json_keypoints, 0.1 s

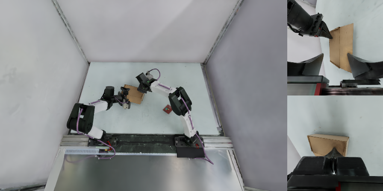R 401 49 67, 53 22 -82, -25 -88 -40, 0. L 343 140 90, 41 -79 -46, -57 17 -81, 88. Camera -179 2 985, 50 2 -87, 1 -100 -1
{"right": {"points": [337.8, 22.0, 165.6, 403.4, 57.5, 71.0, 398.4, 39.8, 63.0]}, "left": {"points": [294.4, 234.7, 144.6, 312.4, 149.1, 46.3, 373.9, 130.4, 133.5]}}

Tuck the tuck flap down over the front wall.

{"right": {"points": [351.1, 18.6, 178.3, 421.8, 51.6, 86.6, 416.5, 34.1, 78.4]}, "left": {"points": [294.4, 234.4, 144.7, 312.5, 148.9, 46.3, 373.9, 130.1, 133.3]}}
